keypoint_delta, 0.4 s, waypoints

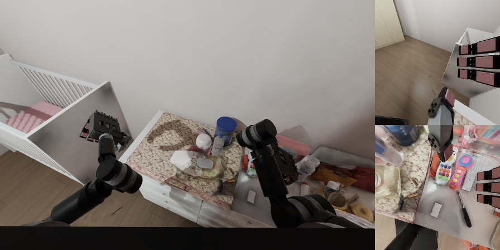R 426 738 417, 39 57 73, 32 66 -68, 103, tips -34 88 163, 29 196 216, 25 222 191, 26 242 161. L -385 584 415, 9 91 40, 92 8 -39, 61, tips -24 -98 158, -22 -160 172, -29 -182 148, -27 -201 120. Base. Camera 862, 1 73 68, 100 -1 0

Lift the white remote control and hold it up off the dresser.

R499500505510494502501505495t501501499i500500500m500500500 L500500500496500502504500498t500500500i500500500m500500500r500500500 B500500500
